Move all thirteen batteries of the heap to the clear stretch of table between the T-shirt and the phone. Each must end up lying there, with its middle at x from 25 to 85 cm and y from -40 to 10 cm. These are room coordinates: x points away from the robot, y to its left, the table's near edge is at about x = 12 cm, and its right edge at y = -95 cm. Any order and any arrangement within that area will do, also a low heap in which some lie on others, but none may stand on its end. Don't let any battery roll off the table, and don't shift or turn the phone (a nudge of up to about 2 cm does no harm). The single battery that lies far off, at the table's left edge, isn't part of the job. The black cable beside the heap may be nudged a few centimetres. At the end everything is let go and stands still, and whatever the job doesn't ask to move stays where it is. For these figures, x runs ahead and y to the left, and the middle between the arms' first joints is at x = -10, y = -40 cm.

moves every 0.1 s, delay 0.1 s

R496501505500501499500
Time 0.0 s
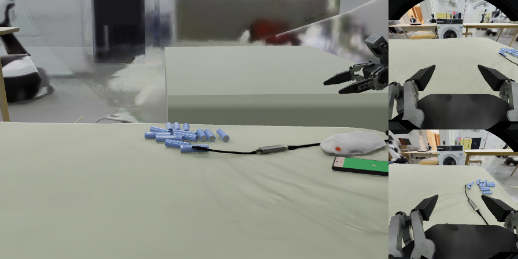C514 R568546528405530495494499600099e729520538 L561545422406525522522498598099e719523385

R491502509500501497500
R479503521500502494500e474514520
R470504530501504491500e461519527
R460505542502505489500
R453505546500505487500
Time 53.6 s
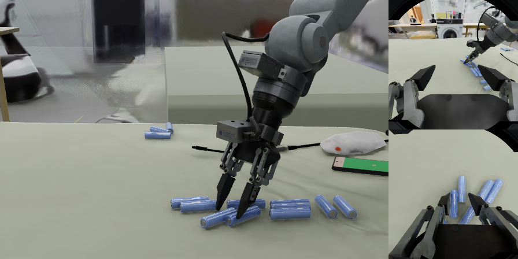C514 R512582453461587468435499576051e591474541 L561545422406525522522498598099e719523385

R489475533498507502537
R487481545497510503519e509485533
R483490559497513504508e513491536
R482498567498514504500
R482502570498515504500
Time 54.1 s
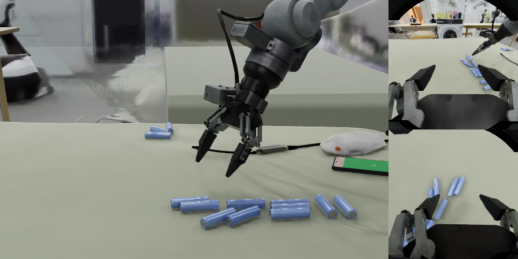C514 R504572476451583473450499586093e596468556 L561545422406525522522498598099e719523385

R482502569497515505500
R482502568497515505500
R482503571498515505500
R480502570499515505500e521517522
R480502572499516505500e520520519
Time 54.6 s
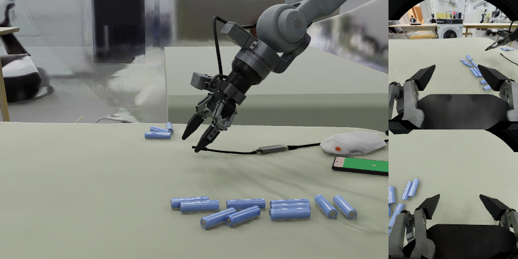C514 R494572512437576485475499597093e605470570 L561545422406525522522498598099e719523385

R480502571498516505500
R479501573499516505500
R478502574500516506500
R479504574500516506500e508518502
R481506574501516505500e506522498
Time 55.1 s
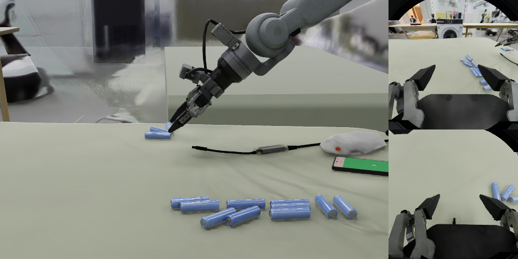C514 R483572548428569502502499600093e611477576 L561545422406525522522498598099e719523385

R480505574501516505500
R482504563500514505500
R485505553500512504500
R491506538501508502500
R495504524501505501500
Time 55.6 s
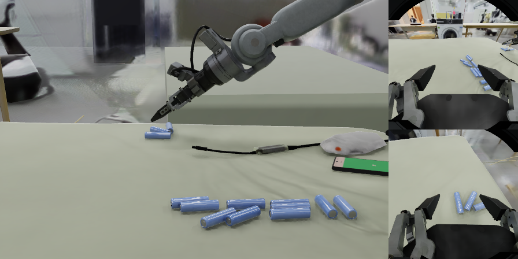C514 R474574580425563521526499597093e611484572 L561545422406525522522498598099e719523385

R498502510
R499502502
R500502499
R500502498
R501502498
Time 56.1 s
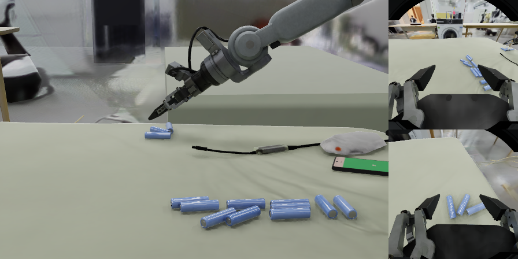C514 R473574584425562524529499596093e610485570 L561545422406525522522498598099e719523385

R501502498e502505500
R500502499
hold
hold
hold
hold
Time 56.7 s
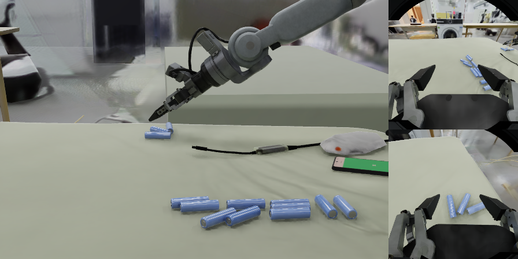C514 R473575584425562523529499596093e610486570 L561545422406525522522498598099e719523385

hold
hold
hold
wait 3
R503500503500498500496
R505500506500496500500
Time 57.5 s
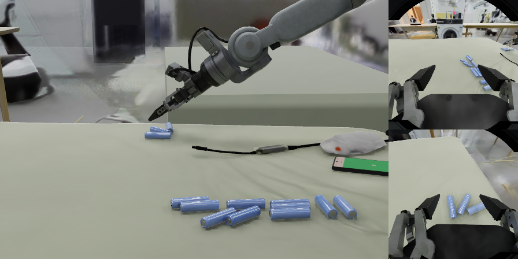C514 R473575583425562523528499596093e611486571 L561545422406525522522498598099e719523385

R512500516500491500500
R518501522500487500500
R521501528501486500500
R520501526501486500500
R514501519501490500500
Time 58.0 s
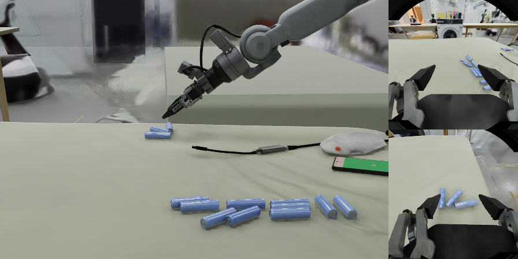C514 R480575591422562506507500600090e617484579 L561545422406525522522498598099e719523385

R509500516501495500500
R504500506
R502500503
R501500502
R501500502
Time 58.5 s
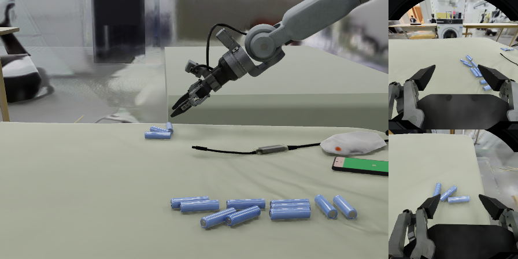C514 R483575595421562500500499600090e619483581 L561545422406525522522498598099e719523385

hold
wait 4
R499507500500500500490
R498514500500500500490
R498518500500500500492
R497516501
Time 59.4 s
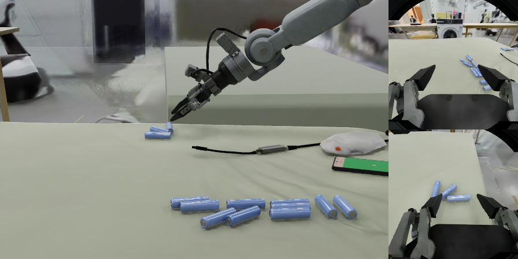C514 R482578595421562500499499600081e618485579 L561545422406525522522498598099e719523385

R498512503
R498509503
R498507503
R498507501
R498506501
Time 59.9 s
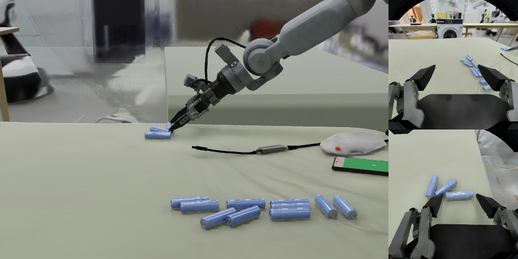C514 R482584595421562500499499600080e615490573 L561545422406525522522498598099e719523385

R499505501
R499502501499500500479
R499500501499500500479
R499499501500501500485
R499499500500500500493
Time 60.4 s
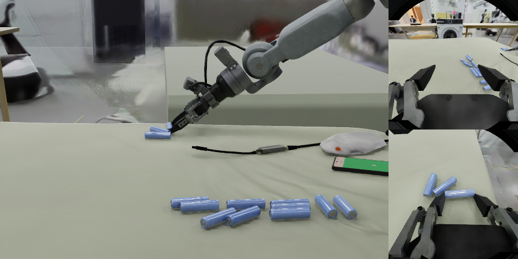C514 R481586596421562500499499600066e613492570 L561545422406525522522498598099e719523385

R499499499500500500493
R499499500500500500493
hold
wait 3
R499493500500500500504
R500486500
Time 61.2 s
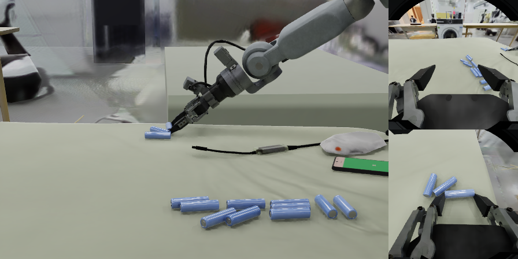C514 R481586595422562500499499600066e614491571 L561545422406525522522498598099e719523385

R500476496
R500471491
R499473472499496501500
R500478459499495501500
R502490443499493500500
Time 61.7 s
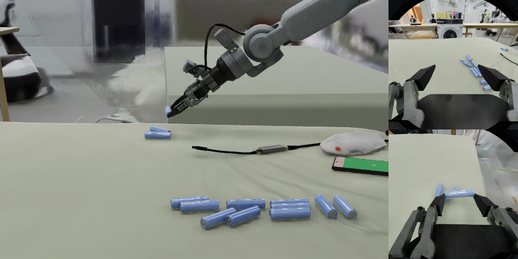C514 R481574591421562500498499600066e618483581 L561545422406525522522498598099e719523385

R501497431499492500500
R502501426500492500500e502508499
R503500424500492500500e501511496
R502499423498492500500
R502499424498492500500
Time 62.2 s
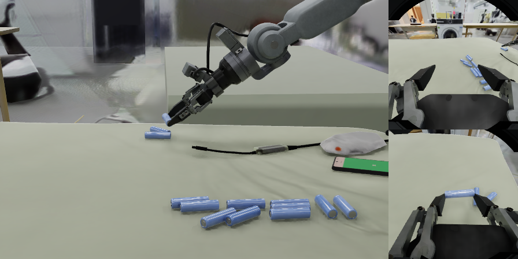C514 R482572559422562490486498599066e619483581 L561545422406525522522498598099e719523385

R503500426499492500500
R503500426500492500500
R503500427500492500500e491516482
R502499427500492500500e491518480
R502499429498493500500
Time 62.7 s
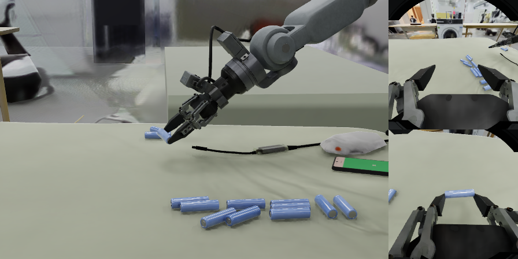C514 R483572522424562480472498596066e614487574 L561545422406525522522498598099e719523385

R503499428499492500500
R503500430500493500500
R502500429500493500500e487515468
R501505432500493500500e489518465
R501511436499494500500
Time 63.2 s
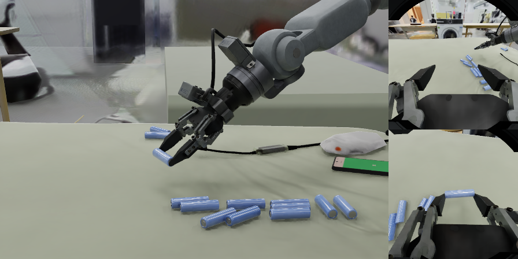C514 R484572485428562469460499591066e607493559 L561545422406525522522498598099e719523385

R502519448500495500500
R501522459500496500500
R501525479
R500524491500499500500
R500518500
